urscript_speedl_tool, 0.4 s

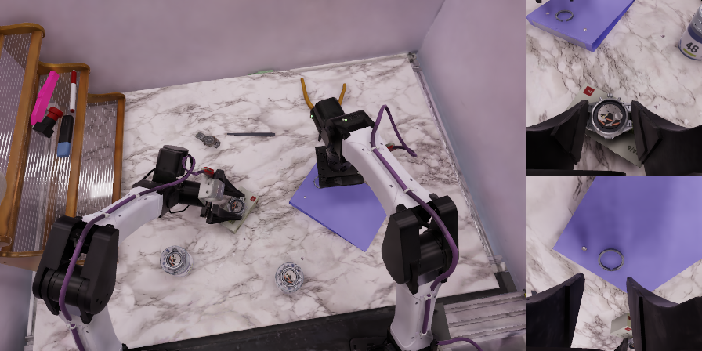R 142 825 350, 16 98 8, 6 7 -100, 48. L -73 835 272, 96 24 -10, -10 0 -99, 50. Camera 891, -1 92 39, 100 1 0

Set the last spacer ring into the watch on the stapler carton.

speedl(in_tool([-0.003, 0.004, 0.016, -0.02, 0.01, 0.00]), a=5) # right
rq_move(111) # right
speedl(in_tool([0.000, 0.001, 0.000, 0.00, 0.00, 0.00]), a=5) # left
rq_move(232) # left
